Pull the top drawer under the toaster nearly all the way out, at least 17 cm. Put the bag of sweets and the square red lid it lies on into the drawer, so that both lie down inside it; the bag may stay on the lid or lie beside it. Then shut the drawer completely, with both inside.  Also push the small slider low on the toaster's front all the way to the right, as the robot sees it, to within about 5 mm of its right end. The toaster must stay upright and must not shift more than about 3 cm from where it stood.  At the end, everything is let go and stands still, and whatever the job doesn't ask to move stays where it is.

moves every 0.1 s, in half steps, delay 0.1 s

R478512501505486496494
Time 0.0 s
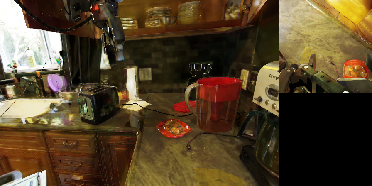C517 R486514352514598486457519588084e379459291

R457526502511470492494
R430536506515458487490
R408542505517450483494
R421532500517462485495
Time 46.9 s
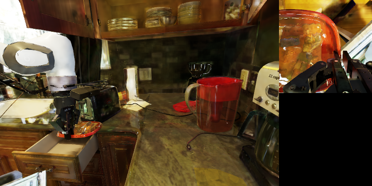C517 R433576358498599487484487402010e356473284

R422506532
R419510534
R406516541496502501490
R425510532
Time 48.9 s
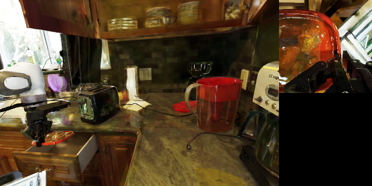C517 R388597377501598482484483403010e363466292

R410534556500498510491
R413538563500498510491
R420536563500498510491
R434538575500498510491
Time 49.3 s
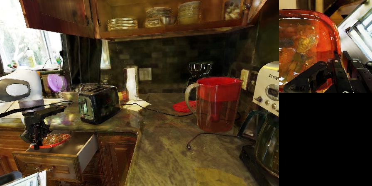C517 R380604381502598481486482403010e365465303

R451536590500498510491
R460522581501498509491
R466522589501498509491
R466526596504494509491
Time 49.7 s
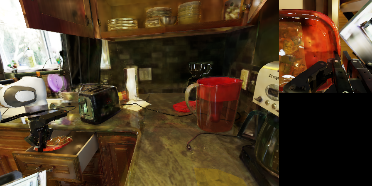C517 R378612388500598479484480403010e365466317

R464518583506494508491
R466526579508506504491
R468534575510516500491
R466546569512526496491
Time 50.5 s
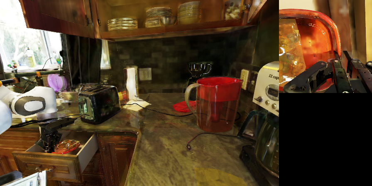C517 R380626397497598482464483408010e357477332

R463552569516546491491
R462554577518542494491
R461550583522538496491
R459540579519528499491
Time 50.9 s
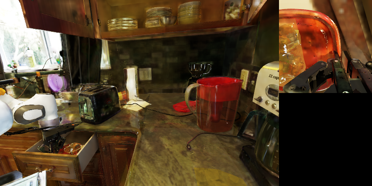C517 R381636401500599488443490418010e350485336

R458534575519524499491
R454526573518518501491
R450520571517516503491
R449516566517512503491
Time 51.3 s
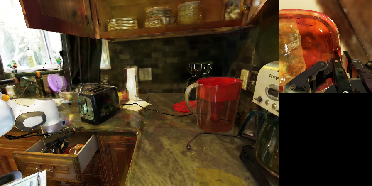C517 R382642405502600494433497426010e346492339

R447508563515510504491
R446506559514506505491
R445506557514504505491
R446508554515502507491
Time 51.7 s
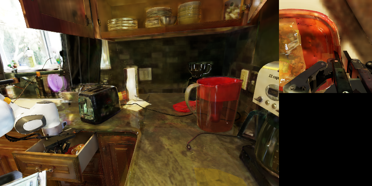C517 R383645407503600497429500429010e344495340

R444512553514500505491
R446508549512496506491
R445502547509496506491
R444498546507494507491
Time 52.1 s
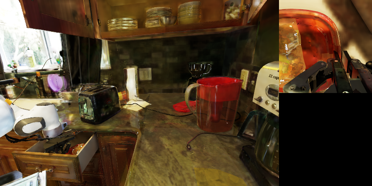C517 R383647408504600500428503431010e344497341

R443496544507494507491
R443496544507496507491
R443494544507496510491
R449494539506496508491e507494507
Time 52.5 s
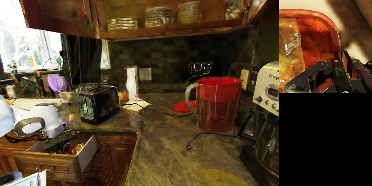C517 R381648410503600501428503430010e343498341

R466494527505498506491
R483494515
R495494504
R499494498
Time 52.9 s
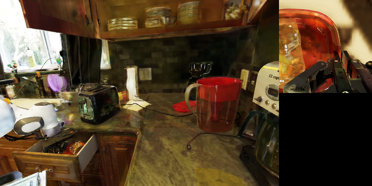C517 R376648414501600503429503429010e344498342

R499494496
R499494496
R499494496
R499494496
R499496496
R501496494
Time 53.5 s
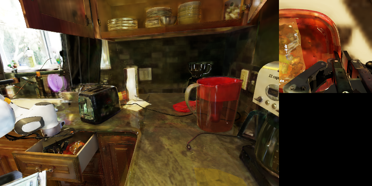C517 R376647415500600503429502430010e344497342

R501498494
R502498496
hold
hold
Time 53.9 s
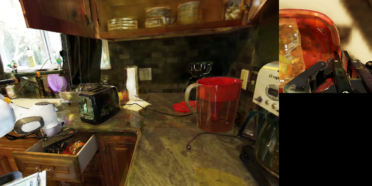C517 R376647414500600503429502430010e345497342

hold
hold
R502500499500498497514
R502500499500498497514
R502500499499498498513
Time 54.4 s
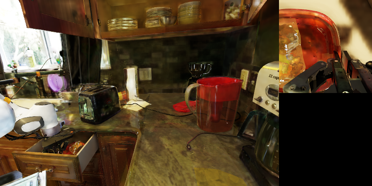C517 R376647414500600504429502430014e345497342

R499502498499498498506
hold
hold
hold
hold
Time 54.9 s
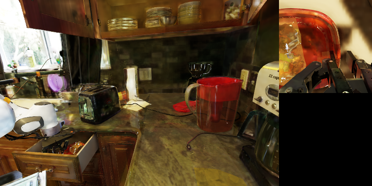C517 R376647414500600504429503430023e345497342

hold
hold
hold
R502484496
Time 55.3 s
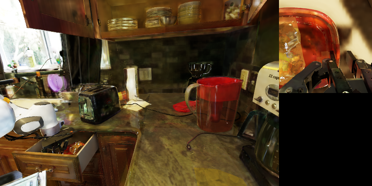C517 R376647414500600504430503429023e344496342

R502468496
R497444482496508501500
R490426470492514503500
R481404460490516507500
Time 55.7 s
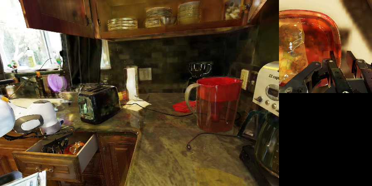C517 R377644414503600503430504429023e345494339

R475392452489516508500
R473376453491514509500
R472366454494510509500
R464368444497516510491
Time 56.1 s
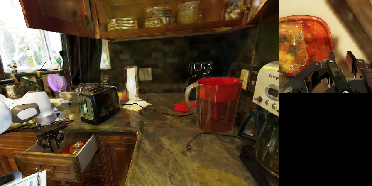C517 R376629411504600501427504432023e348484329

R457374430499522508491
R446392408502530506479
R441408395502536503486
R457444413501528502488
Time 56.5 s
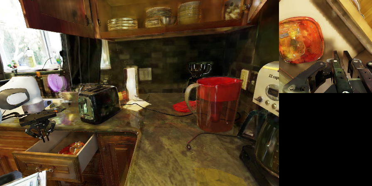C517 R369609404503600503421504439007e355472312

R480472442497520500500
R502492472497512500500
R517496493496510498500
R519496499497508500500
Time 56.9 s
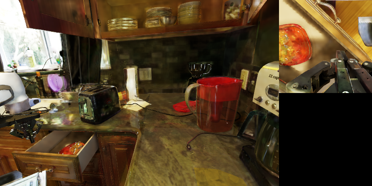C517 R363604395503600504416504446000e359468299

R514496499497506500500
R510498500
R506500498
hold
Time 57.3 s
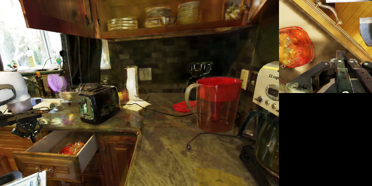C517 R365604395502600503415503448000e359468299

hold
hold
hold
hold
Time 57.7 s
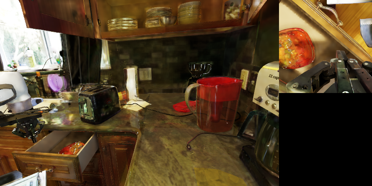C517 R366604395503600503414504448000e358469299

R496500501
R496500501
R496500501
R496500501
R507506475502506496500
R518512447503514490500
R530518422505520486500
R529514432508516487500
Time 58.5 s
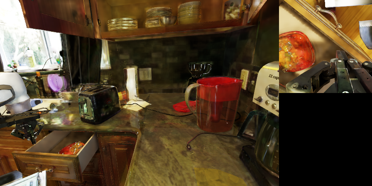C517 R366605392505600502413505451000e358469296

R537514431511518485500
R542514432514520485500
R548518426514524482500
R544542448515522484500
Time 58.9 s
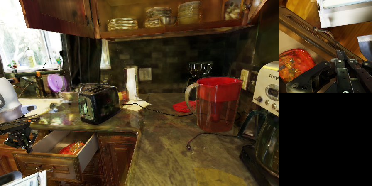C517 R370608380512599502409512460000e356473286

R537564473515518484500
R533580494515516484500
R527584517512514486500
R520582538510512490500
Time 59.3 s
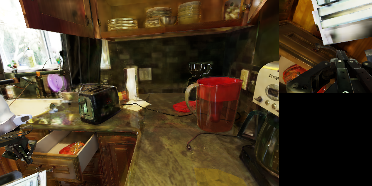C517 R374618374521598506408522468000e351478283

R510554552508508494500
R505530558508504497500
R503508559507500500500
R500500554507496503500
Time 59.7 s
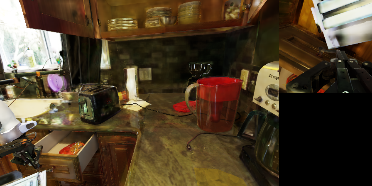C517 R377626378526596506407526474000e342484292

R500498554508496501500
R501500556510498500500
R504502576521504495500
R508502596532508489500
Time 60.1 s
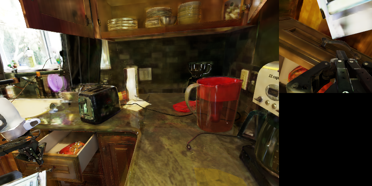C517 R377626383526596507407527476000e340487295

R513500619544512485500
R515498633550514481500
R517498639553516481500
R517498639555516480500
